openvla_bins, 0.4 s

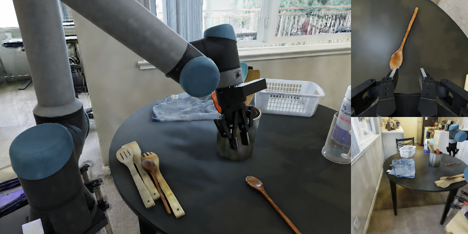R 174 66 646, 23 96 18, -78 29 -55, 36. Camera 506, -3 -89 -45

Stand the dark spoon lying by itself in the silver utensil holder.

151 147 125 121 154 136 108
